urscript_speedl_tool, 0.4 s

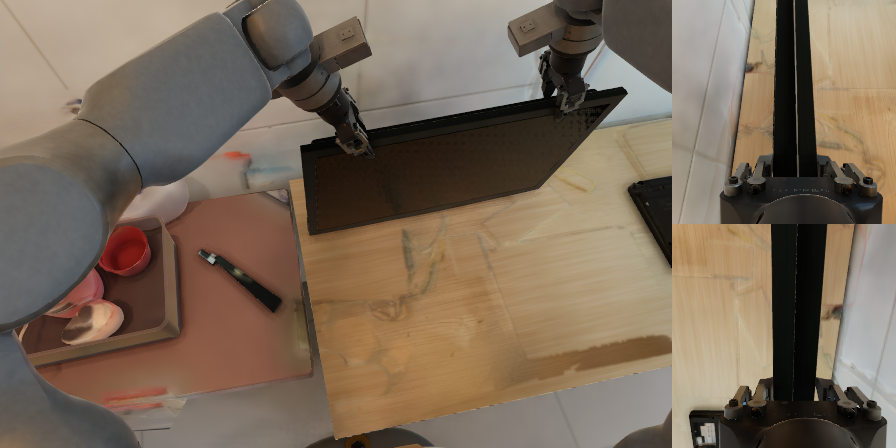R 384 602 542, 28 95 13, -24 -6 97, 44. L 54 605 465, 43 89 16, 23 7 -97, 43. Camera 927, 0 89 46, 100 0 0

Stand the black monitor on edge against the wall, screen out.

speedl(in_tool([0.010, 0.045, 0.001, 0.00, 0.00, 0.02]), a=5) # right
rq_move(206) # right
speedl(in_tool([-0.009, -0.056, -0.001, -0.01, 0.00, 0.03]), a=5) # left
rq_move(255) # left
